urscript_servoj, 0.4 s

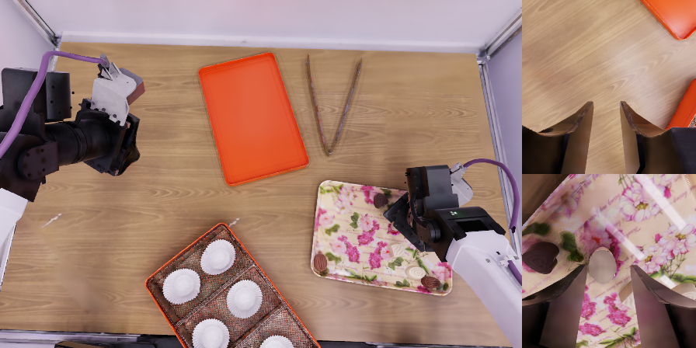R joints 6 90 51 -37 20 49, 290 -304 34, 27 -31 -91, -72 -70 3, 47. L joints -6 94 88 -53 12 20, 381 245 197, 50 -27 -82, -49 -87 -1, 29. Camera 171 3 752, 29 1 -96, 3 -100 0
servoj([0.1043, 1.5741, 0.8946, -0.6410, 0.3488, 0.8611]) # right
rq_move(116) # right
servoj([-0.1047, 1.6357, 1.5399, -0.9169, 0.2159, 0.3515]) # left
rq_move(169) # left

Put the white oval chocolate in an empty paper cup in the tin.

servoj([0.1025, 1.5951, 0.8594, -0.5502, 0.3273, 0.8411]) # right
rq_move(118) # right
rq_move(173) # left
